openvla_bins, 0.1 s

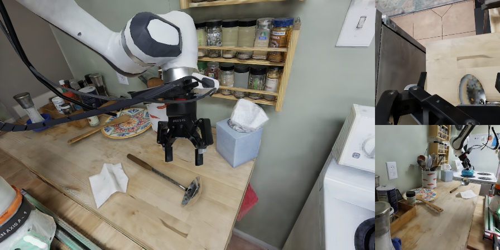R -10 93 435, 3 100 -2, -78 4 62, 88. Camera 513, -8 -81 -58

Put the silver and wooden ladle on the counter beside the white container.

128 128 128 128 128 128 255
